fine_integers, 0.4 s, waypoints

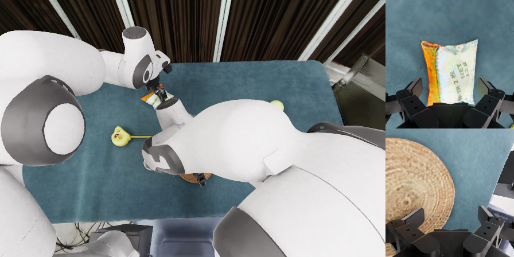R 279 -21 29, -47 -32 -82, -68 -46 57, 85. L 615 186 36, -3 -3 -100, -66 -75 4, 85. Camera 157 -11 818, 37 3 -93, 8 -100 0
27897,-2061,2924,22792,-12152,-3787,8462,61484,18557,3581,29028,-10955,-345,8480

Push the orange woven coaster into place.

28188,-1759,2583,22741,-12172,-3839,8455,61382,18576,4060,29054,-10953,-289,8455
